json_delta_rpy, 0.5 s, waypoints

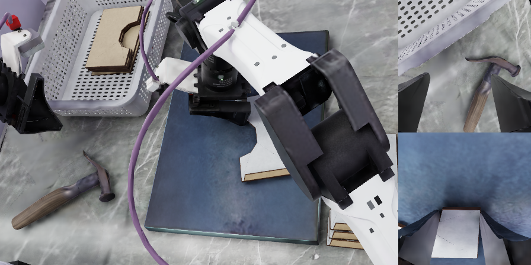R 373 6 43, -8 29 -95, 98 17 -3, 50. L 320 335 141, 37 -39 -84, -56 -82 12, 76. Camera -19 -189 717, 43 33 -84, 13 -95 -30

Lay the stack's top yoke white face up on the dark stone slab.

{"right": {"position": {"x": -1.8, "y": 2.2, "z": 2.1}, "rotation": {"roll": -0.1, "pitch": -1.2, "yaw": -0.1}, "grip": 0.10}, "left": {"position": {"x": -66.2, "y": -7.8, "z": -21.4}, "rotation": {"roll": -3.8, "pitch": 0.4, "yaw": -10.1}}}
